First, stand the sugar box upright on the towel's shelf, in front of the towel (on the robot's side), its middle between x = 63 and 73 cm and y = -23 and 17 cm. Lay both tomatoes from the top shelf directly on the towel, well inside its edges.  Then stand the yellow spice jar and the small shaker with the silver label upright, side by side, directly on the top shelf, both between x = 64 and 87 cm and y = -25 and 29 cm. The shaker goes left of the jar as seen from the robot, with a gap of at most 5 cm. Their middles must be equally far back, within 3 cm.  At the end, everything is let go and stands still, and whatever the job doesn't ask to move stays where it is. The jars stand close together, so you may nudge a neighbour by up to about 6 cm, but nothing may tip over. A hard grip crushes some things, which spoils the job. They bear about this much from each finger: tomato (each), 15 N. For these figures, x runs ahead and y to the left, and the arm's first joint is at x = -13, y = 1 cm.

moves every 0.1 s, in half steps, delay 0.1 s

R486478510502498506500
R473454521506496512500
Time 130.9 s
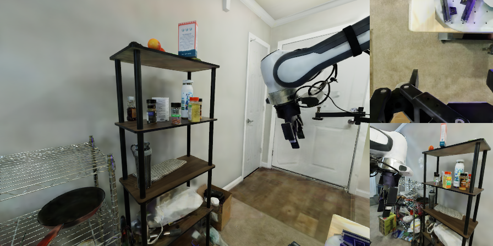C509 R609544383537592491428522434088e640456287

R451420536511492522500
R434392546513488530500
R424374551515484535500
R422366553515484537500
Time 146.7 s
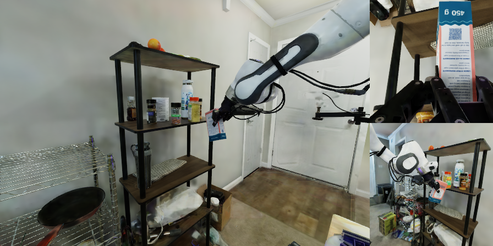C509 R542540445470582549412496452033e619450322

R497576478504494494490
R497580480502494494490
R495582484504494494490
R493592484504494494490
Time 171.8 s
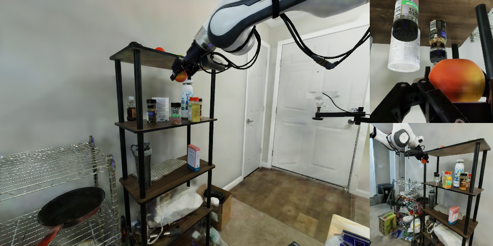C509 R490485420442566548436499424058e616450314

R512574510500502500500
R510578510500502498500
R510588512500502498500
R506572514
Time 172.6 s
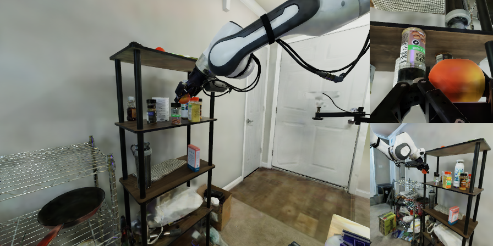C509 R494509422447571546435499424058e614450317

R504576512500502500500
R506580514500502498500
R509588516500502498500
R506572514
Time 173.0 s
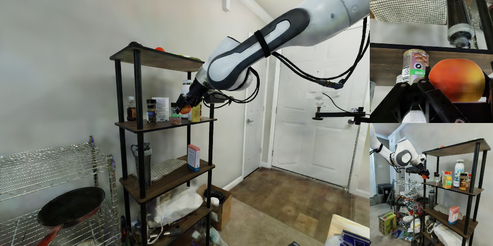C509 R495521423449574544434499425058e611450320

R507574516500500498500
R507578516500500498500
R507586516500500498500
R502570512
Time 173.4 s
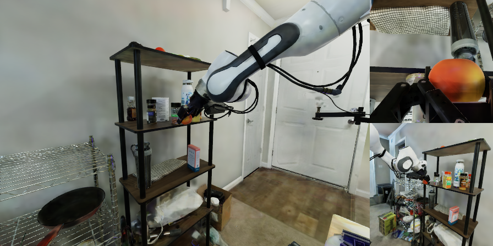C509 R497533425451576543434499425058e608451324

R500576514500500498500
R500578514
R501586516500502498500
R501572516
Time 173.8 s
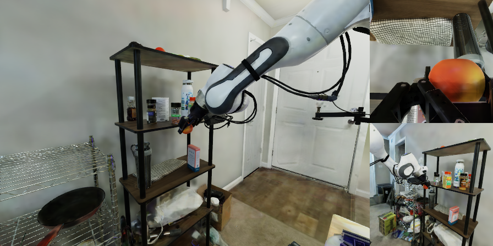C509 R498545426453578541433499425058e604452328

R495576520
R489578524
R487586526504500502500
R487572524
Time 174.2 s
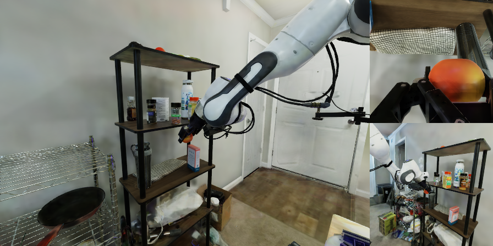C509 R498557428454579541433499426058e599455334

R479572531
R469570537506500504500
R462576543506500506500
R463564539506500506500
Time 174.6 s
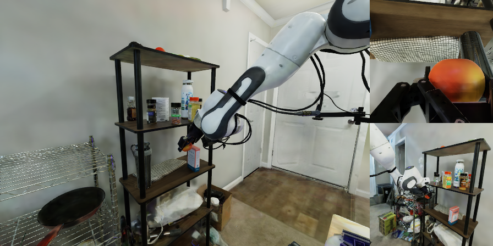C509 R497569431455579541432499427058e593459341

R456566544506500506500
R450564548508500508500
R444568554510500508500
R448556546510498508500
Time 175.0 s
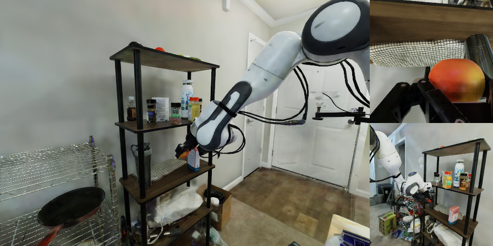C509 R493579436454578542431499427058e586466348

R442558546510498510500
R436556548512498510500
R428560553512498512500
R436550544512498510500
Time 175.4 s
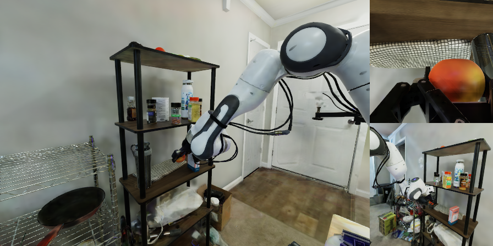C509 R488587443453576545431500428058e579474355

R434552548512498512500
R430552551512498512500
R426554557512498512500
R436542546512498512500
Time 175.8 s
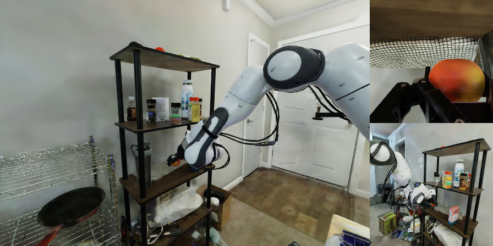C509 R481595449450573547431499428058e573484361

R432542548512498512500
R428542553514498511500
R428538551514498511500
R422538557514498513500
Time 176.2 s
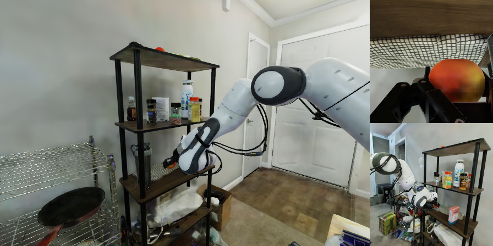C509 R474601456448570550431500428058e568495365

R418540561515498515500
R430530551512498514500
R428528553512498514500
R426526555514498513500
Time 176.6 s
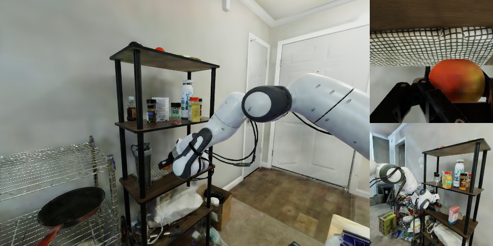C509 R466607463446566552430500428058e565508368

R422526555514498513500
R422528555512498512500
R437522538510498510500
R443522536508498510500
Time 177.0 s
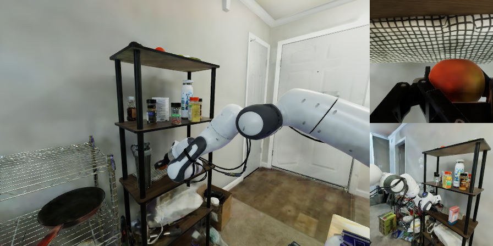C509 R458610470443561555430500428058e562521370

R449520532508498508500
R457516526508498508500
R463520519506498506500
R468524513506498506500
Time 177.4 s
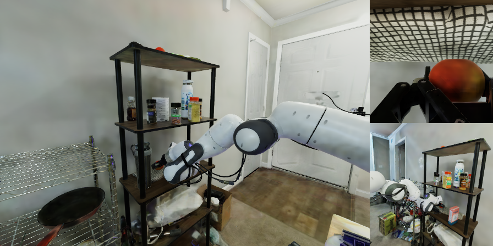C509 R454612475442559556431500428058e562532370

R472524509506498504500
R476524507506498504500
R480520505504498504500
R482518503
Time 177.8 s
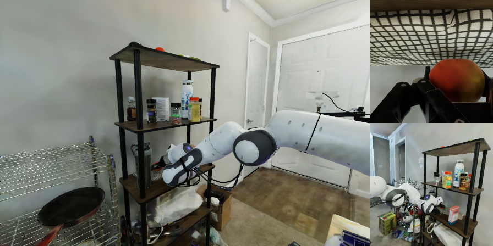C509 R452616476441558556431500428058e562540370

R484518501
R484518501
R486514498
R488508496
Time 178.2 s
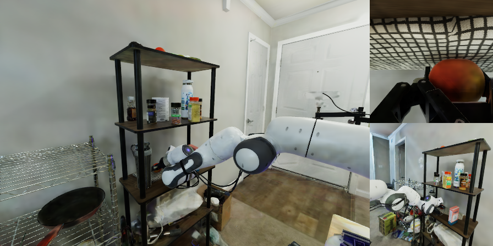C509 R451618477441558556431500428058e562545369

R490504496
R492504494
R492504494
R492504494
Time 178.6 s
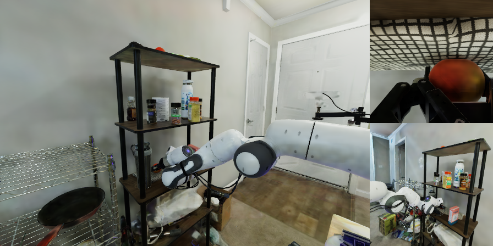C509 R451618477441557556431500427058e563548369

R494504494
R496504496
R498502498
hold
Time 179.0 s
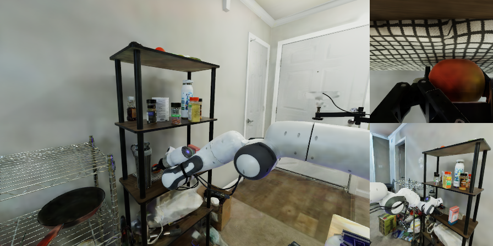C509 R450618476440557556432500427058e563549368

hold
hold
hold
hold
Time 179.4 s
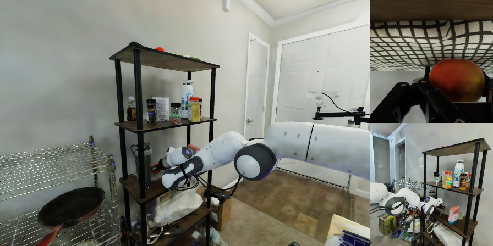C509 R450618476440557556431500427058e563550368

R502500500502502500515
R502500500502502500515
R500500500500500500512
hold
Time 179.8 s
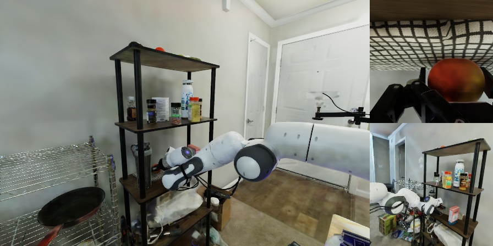C509 R450618476440557557431501427073e563550368

hold
hold
hold
hold
hold
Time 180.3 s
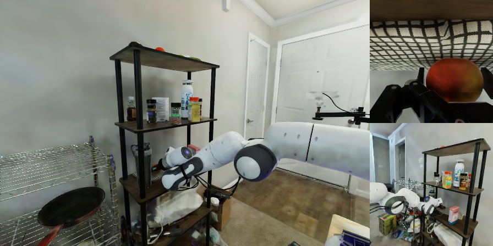C509 R449618476440557557431500427073e563550368

R504500502
R504500502
R506498498
R510496492
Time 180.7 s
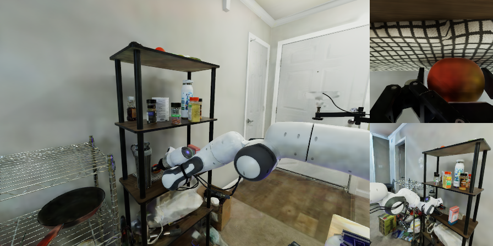C509 R450618476440556557431499428073e563549368

R517492481498500496500
R525486473496500494500
R533476465494500492500
R543470458492500490500
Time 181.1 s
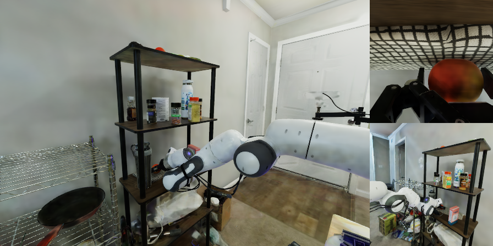C509 R451617475439555558431500428073e562543369

R552464448490500488500
R564464440488500486500
R576460431485500485500
R585456423485500485500
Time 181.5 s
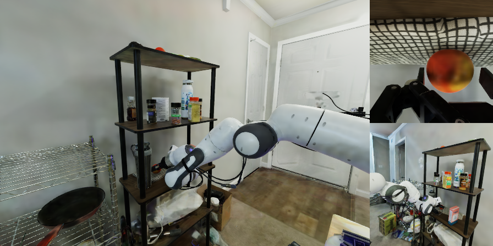C509 R455613470440557556431500427073e562528370

R591450417485500485500
R595448413485500483500
R585456425487500484500
R591448417485500485500
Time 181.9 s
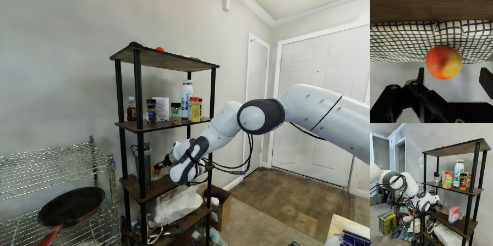C509 R463606462443563553432500427073e564510368

R597438408485500485500
R604422392483498483500
R589434413487498484500
R595426403485498483500
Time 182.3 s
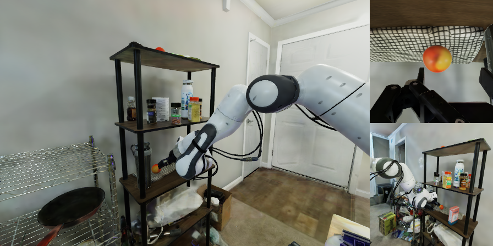C509 R471598452445567550433500426073e568493363

R600420396483498481500
R608408386483498481500
R591426409485498483500
R591412411487500484500
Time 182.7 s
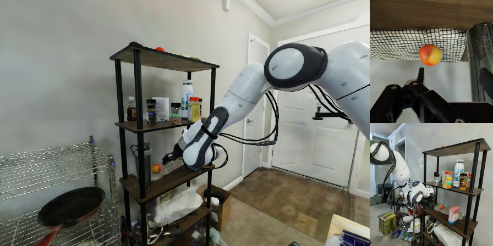C509 R479586440448572545434500424073e576477355

R591400411487500484500
R587380417490500488500
R587360421492502490500
R574394441492502492500
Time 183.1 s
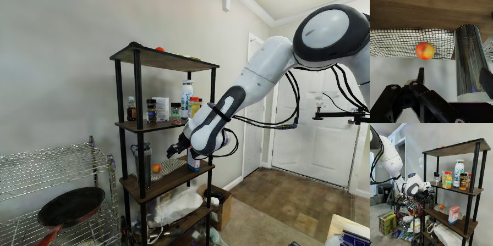C509 R486570431450576542436501423073e586464345

R568390452494504494500
R563384462496504498500
R553366472498506500500
R547350480500506504500
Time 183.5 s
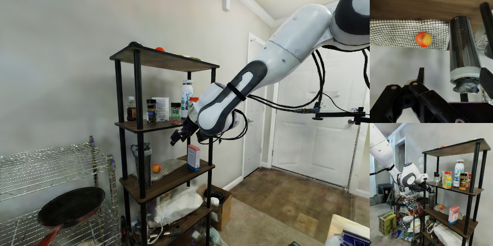C509 R490552426450575542437501423073e598456334

R546342486502508506500
R544342492502508506500
R542344497502510506500
R538344501500510506500
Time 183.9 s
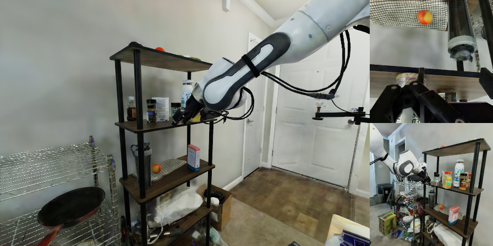C509 R492527425446571545437502423073e608451324

R534344505500510506500
R534344509502512508500
R532346511502512508500
R532348513502512508500
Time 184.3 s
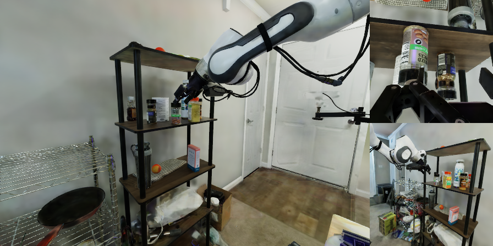C509 R493502424443566549436502423073e615450318

R530348513500512508500
R531346515500512508500
R529346515502512508500
R529346517502510508500
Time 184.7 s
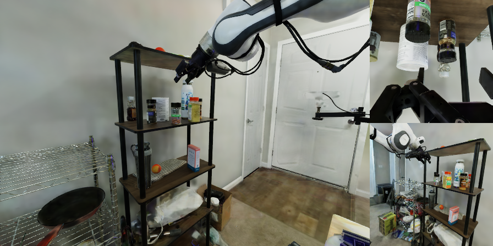C509 R494478424441561552435501424073e619449314

R527348519502512506500
R527348521500512506500
R523348525500512508500
R519346527502512508500
